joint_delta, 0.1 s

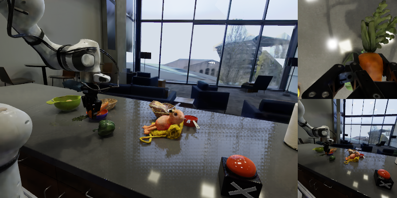R joints 10 -20 -3 -150 1 129 20, 399 58 127, -1 2 -100, 23 97 1, 36. Camera -121 -482 413, 88 40 -26, 43 -90 4

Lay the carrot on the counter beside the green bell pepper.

R482505455515469497374464
